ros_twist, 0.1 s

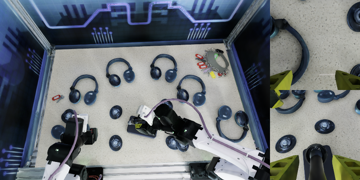R 222 23 149, 29 73 -61, 91 -42 -7, 43. L 193 276 93, 45 -4 -89, -3 -100 3, 58. Camera 38 42 917, 40 0 -92, -4 -100 -1

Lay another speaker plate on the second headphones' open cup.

right_twist: {linear: {x: -0.007, y: 0.005, z: -0.002}, angular: {x: 0.00, y: 0.00, z: 0.00}}
right_gripper: {position: 0.044}
left_twist: {linear: {x: -0.029, y: -0.127, z: -0.011}, angular: {x: 0.01, y: 0.03, z: -0.30}}
left_gripper: {position: 0.059}
